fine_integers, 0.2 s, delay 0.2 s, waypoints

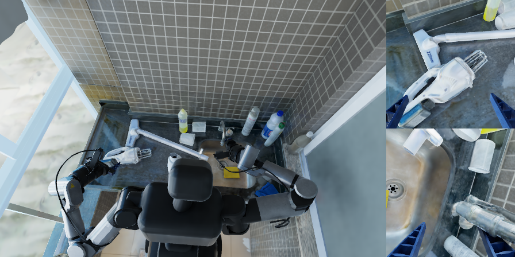R 405 -217 366, 58 25 -77, 71 30 63, 67. L 243 421 418, 76 -28 -59, -37 -93 -4, 101. Camera -152 -47 1468, 52 3 -86, 8 -100 1
40525,-21676,36592,14674,22118,7912,6651,24320,42065,41803,26256,-5334,13548,10100

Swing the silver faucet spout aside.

40817,-19143,36592,14309,22268,8067,6634,24320,42065,41803,26256,-5334,13548,10100
